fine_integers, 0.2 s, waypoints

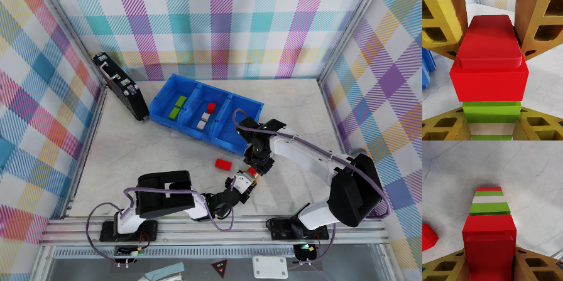R 203 -158 97, -1 -1 -100, -70 -71 2, 31. L 185 -140 49, 70 -67 -25, -69 -72 -1, 31. Camera -109 -2 852, 50 1 -87, -1 -100 -1
20314,-15775,9738,28898,-11894,-31,3100,18483,-13991,4930,20206,-8158,15691,3098

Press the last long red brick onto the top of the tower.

20346,-15804,8948,28822,-12026,-90,0,18486,-13982,4937,20206,-8147,15696,84
